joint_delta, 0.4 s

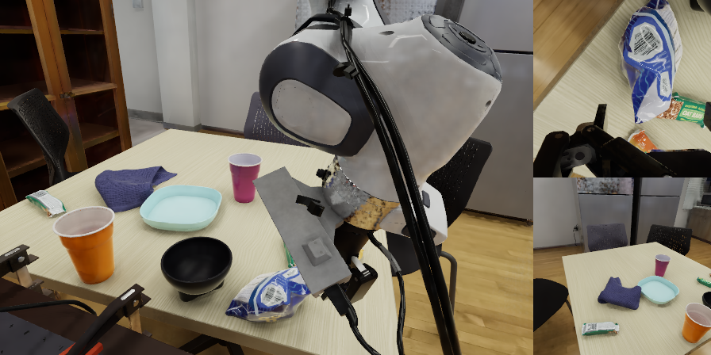R joints -33 25 -12 -135 59 147 -57, 359 -305 107, 28 27 -92, 61 69 39, 88. Camera -2 -345 421, 86 28 -43, 33 -94 5

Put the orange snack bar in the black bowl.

R585568464626291483596481
